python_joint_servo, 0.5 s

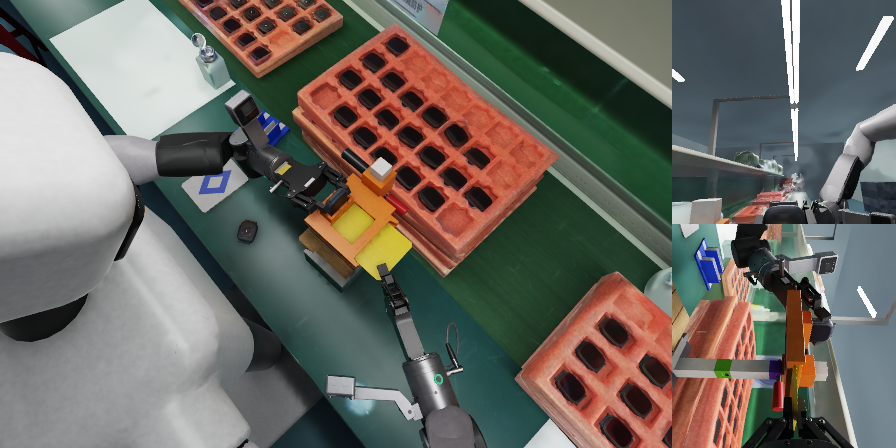R joints -13 96 -38 -119 -47 -19 -51, 289 -141 258, 40 92 0, -1 0 100, 3. L joints 0 36 34 -100 -55 -27 -60, 301 -5 297, 8 -88 47, -100 -9 1, 41. Camera 142 -195 851, 23 26 -94, 75 -66 0
right.servo_j([-0.220, 1.680, -0.668, -2.069, -0.824, -0.323, -0.886])
right.gripper.move(0.003)
left.servo_j([-0.006, 0.622, 0.589, -1.737, -0.957, -0.467, -1.055])
left.gripper.move(0.041)

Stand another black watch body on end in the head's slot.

right.gripper.move(0.000)
left.servo_j([-0.007, 0.620, 0.592, -1.736, -0.957, -0.468, -1.056])
left.gripper.move(0.053)
